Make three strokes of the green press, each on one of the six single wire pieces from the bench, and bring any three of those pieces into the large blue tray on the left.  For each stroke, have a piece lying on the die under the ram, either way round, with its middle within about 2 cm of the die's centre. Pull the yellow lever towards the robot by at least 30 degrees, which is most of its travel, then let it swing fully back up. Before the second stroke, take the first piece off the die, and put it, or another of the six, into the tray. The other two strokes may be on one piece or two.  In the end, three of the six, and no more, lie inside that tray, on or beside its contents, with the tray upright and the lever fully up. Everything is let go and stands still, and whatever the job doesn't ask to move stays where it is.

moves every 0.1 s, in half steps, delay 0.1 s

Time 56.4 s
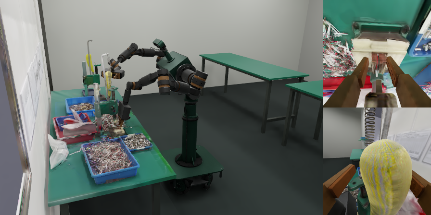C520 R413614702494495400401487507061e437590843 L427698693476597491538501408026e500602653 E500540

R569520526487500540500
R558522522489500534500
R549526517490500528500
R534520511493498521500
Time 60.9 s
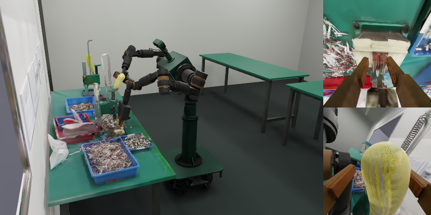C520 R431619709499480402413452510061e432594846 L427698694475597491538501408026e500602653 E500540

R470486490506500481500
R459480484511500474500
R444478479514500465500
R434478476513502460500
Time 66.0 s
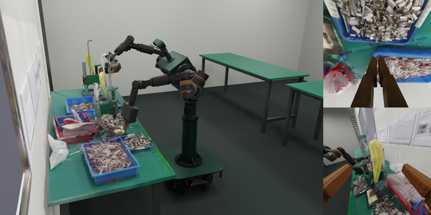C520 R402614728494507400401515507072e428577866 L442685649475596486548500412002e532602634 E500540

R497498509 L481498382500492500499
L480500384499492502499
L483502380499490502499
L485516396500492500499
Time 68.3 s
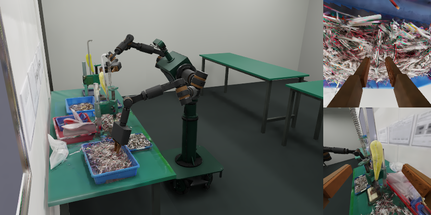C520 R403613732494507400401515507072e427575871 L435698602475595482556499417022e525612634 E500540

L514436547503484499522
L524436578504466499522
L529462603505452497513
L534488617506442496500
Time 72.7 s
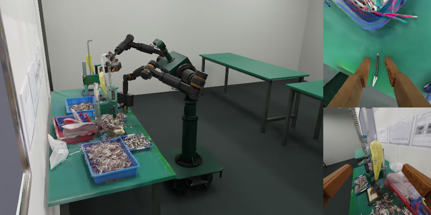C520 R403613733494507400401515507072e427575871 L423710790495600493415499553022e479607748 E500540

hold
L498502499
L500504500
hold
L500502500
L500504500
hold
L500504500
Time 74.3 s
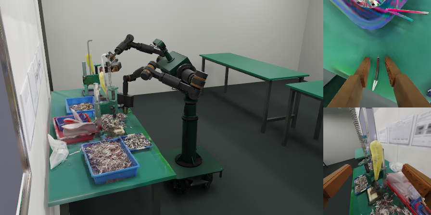C520 R403613733494507400401515507072e427575871 L423712790495600493415499553022e479609748 E500540

L502502501
L500500500
L500500500
hold
L500498500
hold
L500500500500500500478
L502500501500500500478
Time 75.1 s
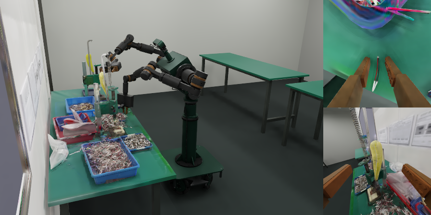C520 R403613733494507400401515507072e427575871 L423713790495600493415499553017e479609748 E500540

L500500500500500500487
hold
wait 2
L500468500
L500436500
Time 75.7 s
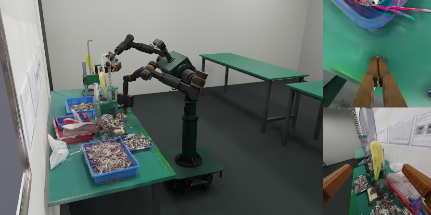C520 R403613733494507400401515507072e427575871 L424712790495600493415499553001e479608748 E500540

L497428501
L498430499
L498462499
L496490499
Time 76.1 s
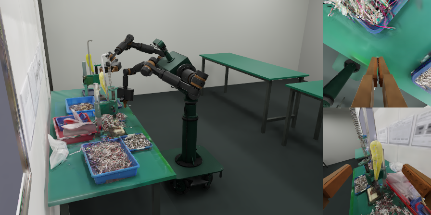C520 R403613733494507400401515507072e427575871 L423698790495600493415499553001e480601746 E500540

hold
hold
L511496472501516498499
L520494446503532499499
L529488415503546497499
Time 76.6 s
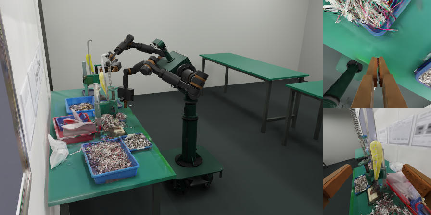C520 R403613733494507400401515507072e427575871 L425698786495600494420500560001e480597740 E500540

L536486394502558494499
L538484380504564495499
L539484378504566495499
L540482376504564495499
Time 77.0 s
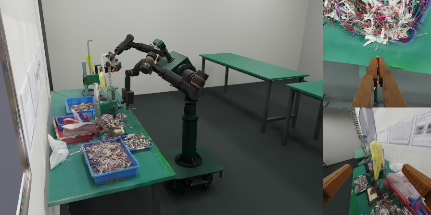C520 R403613733494507400401515507072e427575871 L433695763496600498456500590001e480588713 E500540

L541484377502566494499
L541484379500566494499
L540486381502566494499
L541486379502566494499
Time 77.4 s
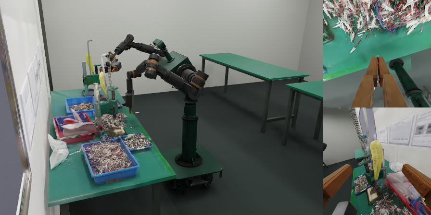C520 R403613733494507400401515507072e427575871 L442692737500600499508501600001e486587684 E500540

L541486379500564494499
L541486377498564493499
L540486381497564495499
L540486381499566497499
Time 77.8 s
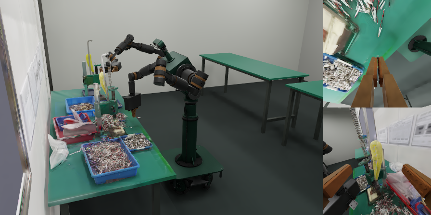C520 R403613733494507400401515507072e427575871 L451689710504600497558501582002e499591661 E500540

L539486378497566497499
L523488375495566496499
L508490376497570497499
L486494377496568499499
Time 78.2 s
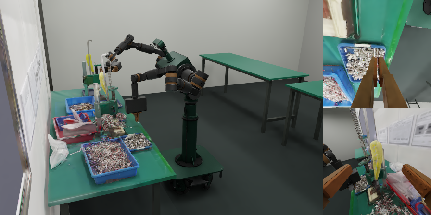C520 R403613733494507400401515507072e427575871 L457686683503600491592500539002e514596645 E500540

L469498378494568498499
L461500379494566498499
L456500382496566501499
L454502379495566503499
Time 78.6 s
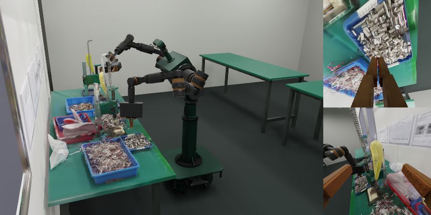C520 R403613732494507400401515507072e427575871 L450685656498599486599500485002e522601639 E500540

L454502381495564503499
L456500382495566503499
L456500382495566503499
L460512387497556503499
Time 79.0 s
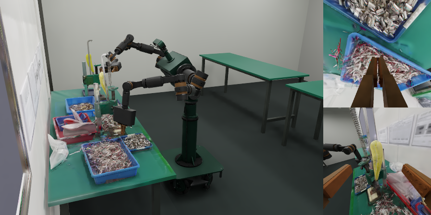C520 R403613732494507400401515507072e427575871 L439685629488598485577500437002e524606636 E500540

L462522399497548503499
L474546428497528501499
L484562454498508499499
L493554477
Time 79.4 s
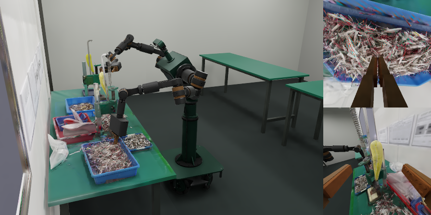C520 R403613732495507400401515506072e427575871 L432691610482598488556500417002e520612637 E500540

L501538492
L501520498
L500506500
hold
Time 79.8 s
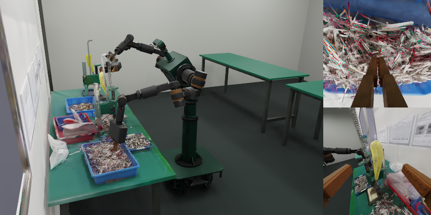C520 R403613732495507400401515506072e427575871 L432698609482598488556500417002e518616637 E500540

hold
hold
L500500500500500500521
L500500500500500500521
L500500500500500500514
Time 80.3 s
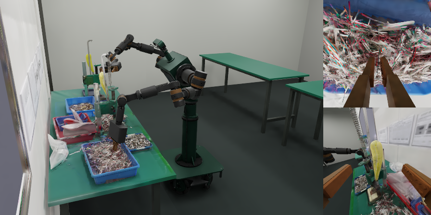C520 R403613732495507400401515506072e427575871 L431698609482598488556500417008e518616638 E500540

hold
hold
hold
hold
L505478504500500500523
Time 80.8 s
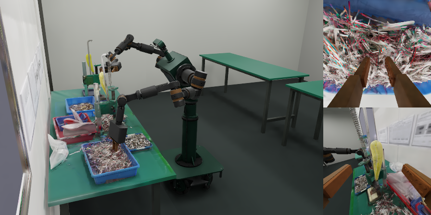C520 R403613732495507400401515506072e427575871 L431698609482598488556500417022e518615637 E500540

L512456508502500501523
L515430511502500501514
L521414511
L516428510
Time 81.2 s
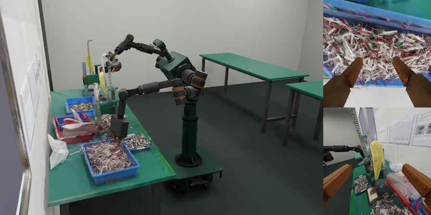C520 R403613732494507400401515507072e427575871 L435688611483598489555500417045e521611636 E500540

L510446508
L505472504
L500492500
hold
